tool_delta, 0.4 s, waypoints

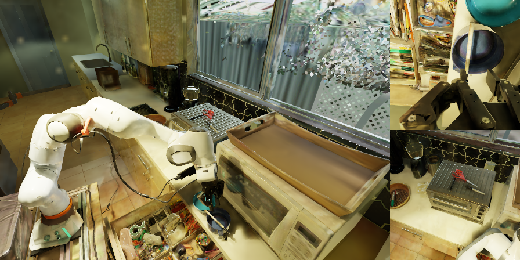R 82 688 518, 20 95 -24, 75 1 66, 36. Camera 822, 0 52 85, 100 0 0

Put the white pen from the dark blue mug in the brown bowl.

R513500575499504499501
